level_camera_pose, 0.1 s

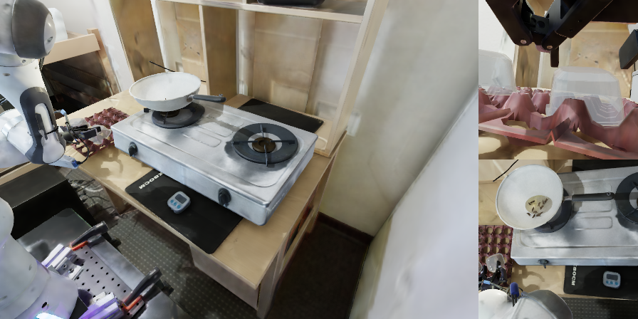R -599 541 823, 31 32 90, 95 -7 -30, 65. Camera 624, 0 65 76, 100 1 0
R350635456531532590595493470065

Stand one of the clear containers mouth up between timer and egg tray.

R350640458529532590596493472064
